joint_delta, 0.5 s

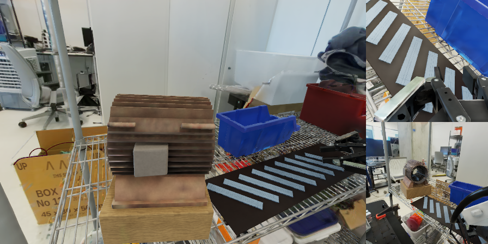R joints -30 45 -3 -115 92 116 -3, 585 -135 79, 61 66 -43, 79 -48 39, 36. Camera 267 423 365, 87 -27 -42, -26 -96 7

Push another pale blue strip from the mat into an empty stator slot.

R470568462615419451661499
